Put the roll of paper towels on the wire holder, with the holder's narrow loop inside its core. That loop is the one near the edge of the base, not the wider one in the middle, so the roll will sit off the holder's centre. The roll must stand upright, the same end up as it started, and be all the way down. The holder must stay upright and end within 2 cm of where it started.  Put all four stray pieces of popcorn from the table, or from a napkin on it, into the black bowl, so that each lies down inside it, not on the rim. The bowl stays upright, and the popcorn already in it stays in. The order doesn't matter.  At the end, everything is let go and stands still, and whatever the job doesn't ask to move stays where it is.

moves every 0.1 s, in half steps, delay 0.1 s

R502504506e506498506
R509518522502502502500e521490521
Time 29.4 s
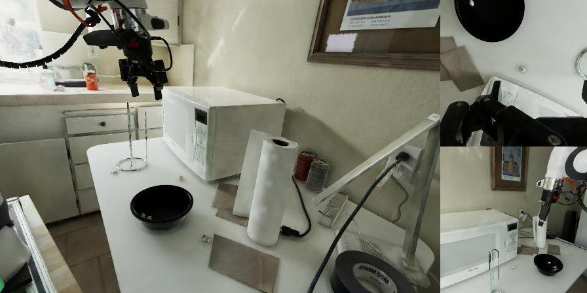C521 R449533408512599512412505547089e378445301

R518538545504506504500e544480544
R530566575506510506500e572470574
R541596596508516508500e598466609
R550624612508520508500e615470640
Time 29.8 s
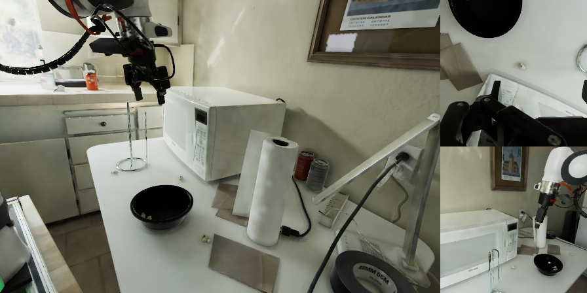C521 R450538413511598514413503550089e383443306

R556648617506522508500e625480670
R560668615504524506500e626498692
R560684607502524502500e621518704
R559692595502524498500e609538707
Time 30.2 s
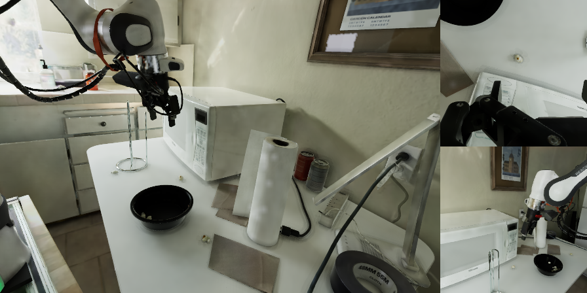C521 R456559427509598518419497558089e397440325

R554690579500524496500e592556697
R549678562500520492500e573568680
R544654546499516490500e552570656
R540622534499512490500e534564624
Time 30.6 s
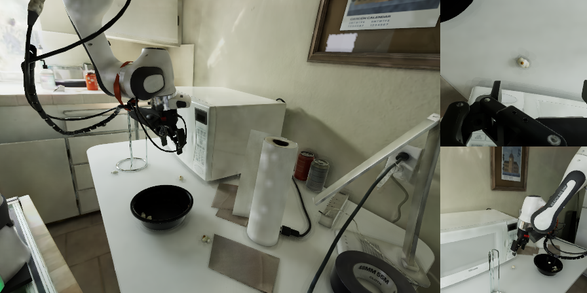C521 R461587436512598517426498567089e410446351

R531580526502508492500e520548585
R525540521502506494500e511530550
R519512517502504496500
R515496515
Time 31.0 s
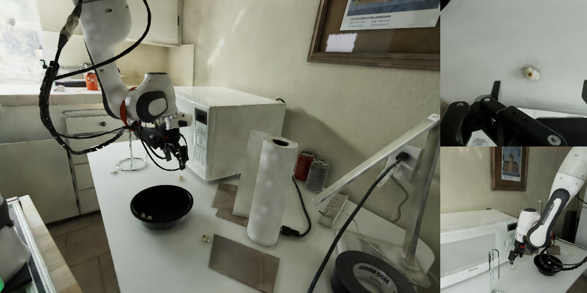C521 R464601438515598515428500570089e414453364

R513490511
R511492509
R508494506
R506496506
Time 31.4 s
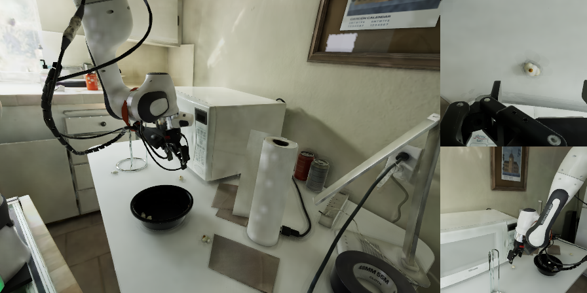C521 R465600439516597516429500570089e414454365

R502498504
hold
hold
hold
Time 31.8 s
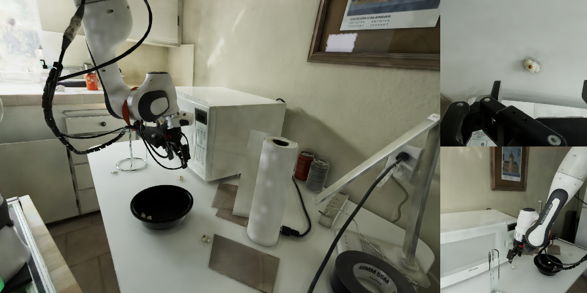C521 R466600440516597516429500571089e414454365

hold
hold
R504518502500500500460
R506536506500500500460
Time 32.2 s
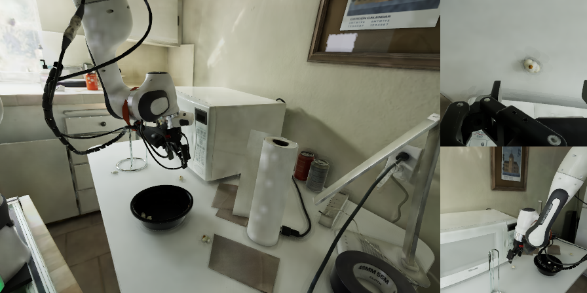C521 R466600440516597516429500571087e414454366

R511552509500500500460
R511558513502500500467
R511548513502500500476
R509542514502500500486
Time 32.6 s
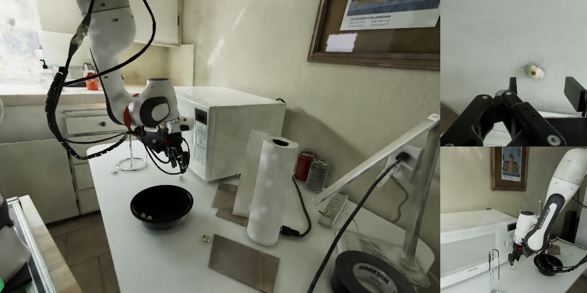C521 R467606440517597515429502570052e416457369

R509534514504502502495
R507528514
R505526512
R505524510
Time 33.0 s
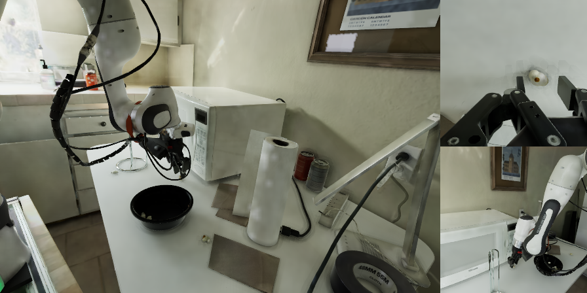C521 R468611441518597515429502570043e417460374

R505522510
R503522510
R503518510
R502514508
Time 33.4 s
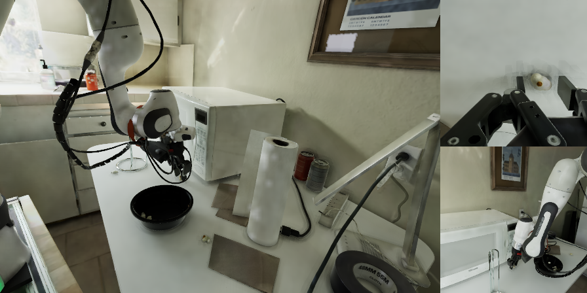C521 R468614441518597515429502570043e419463375

R500508508
R500504506
R498502506
R498500506
